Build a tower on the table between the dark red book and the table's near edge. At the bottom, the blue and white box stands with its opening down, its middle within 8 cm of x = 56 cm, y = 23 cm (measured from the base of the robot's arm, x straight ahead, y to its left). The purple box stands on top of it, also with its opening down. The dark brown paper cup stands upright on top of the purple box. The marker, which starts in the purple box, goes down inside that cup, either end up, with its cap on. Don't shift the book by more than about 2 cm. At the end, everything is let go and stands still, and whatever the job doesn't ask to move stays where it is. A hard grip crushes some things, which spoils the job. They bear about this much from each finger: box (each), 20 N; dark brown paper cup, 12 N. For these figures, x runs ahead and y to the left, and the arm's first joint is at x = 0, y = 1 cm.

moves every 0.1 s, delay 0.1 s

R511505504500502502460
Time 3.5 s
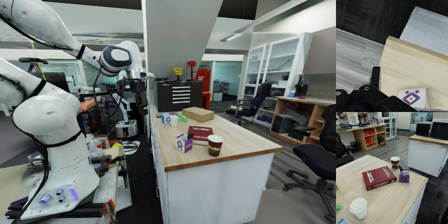C516 R464550389514598486455519587088e361457327

R523509509501504504460
R536514514501506506463
R545516517501509508472
R550516519501510509482
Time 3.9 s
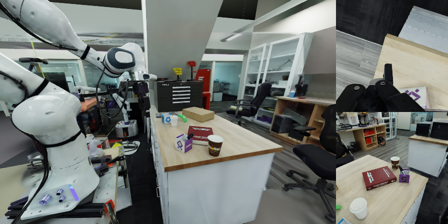C516 R468552391512598486456518588062e367453331

R552517521501510510491
R554518522501509510500
R554518522501509509500
R543513516500507507500
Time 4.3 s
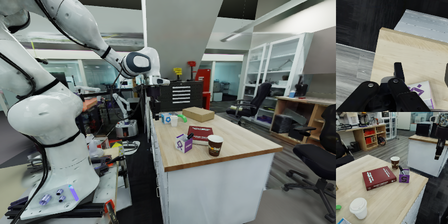C516 R479557396503599488462512592048e384446341

R543513515500507506500
R544513516500508506500
R548513517500509506500
R539510513500507505500
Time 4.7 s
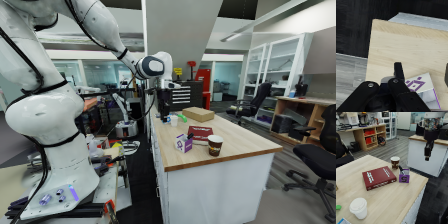C516 R490561400495599489467508594048e401445348

R541512513500507506500
R543513513499507507500
R547514515499508508500
R537510510499507507500
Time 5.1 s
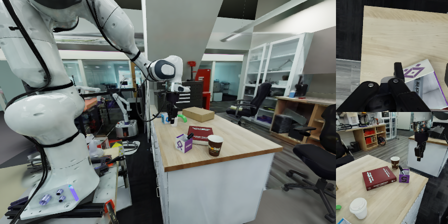C516 R500565405490599492473505596048e415446352

R539512511499507508500
R540512512499508508500
R545513514499509509500
R536510511499507507500
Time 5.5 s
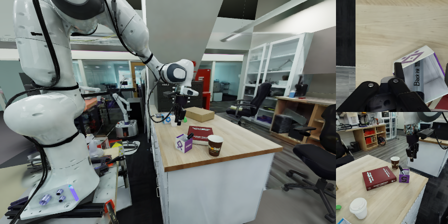C516 R510569409484598494478503598048e429450356

R537512512499507508500
R535511512499507508500
R535510512500507507500
R533509512500507507500
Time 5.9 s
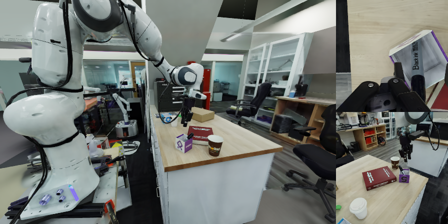C516 R520573412478597495484502599048e440456359

R526506509500506506500
R521504508500505506500
R518503507500505505500
R515501506500504505500
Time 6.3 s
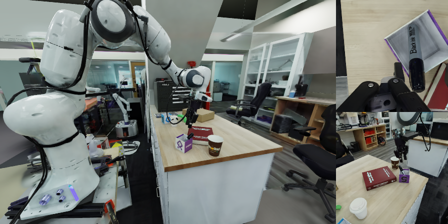C516 R527576414475597496487501599048e449462361

R514501505500504505500
R512501505500504504500
R512501505500504504500
R511501504500504504500
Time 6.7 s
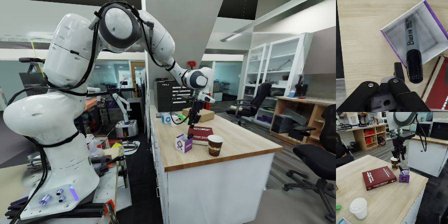C516 R530577416473596497489500599048e452465362

R509500503500504504500
R507499502500504504500
R505498501500503503500
R503498501500503503500
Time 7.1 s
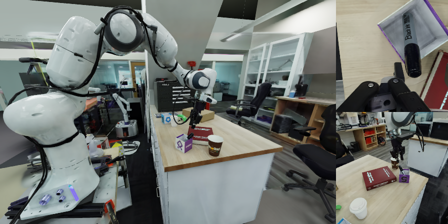C516 R532578417471596497490500600048e455467363

R502497500500502503500
R501497500500502503500
R501497500500502502500
R501498500
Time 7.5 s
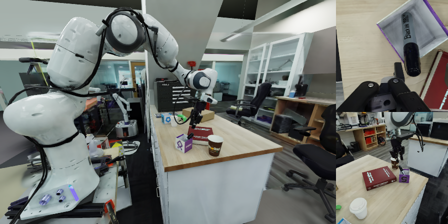C516 R533578417470595497491500600048e455468363

hold
hold
hold
hold
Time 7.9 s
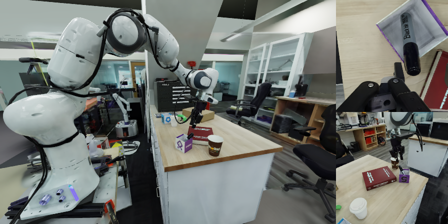C516 R533578417469595498492500600048e456469363

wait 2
R498512499
R496522498
R496524498500499500500
R497528498
R498527498
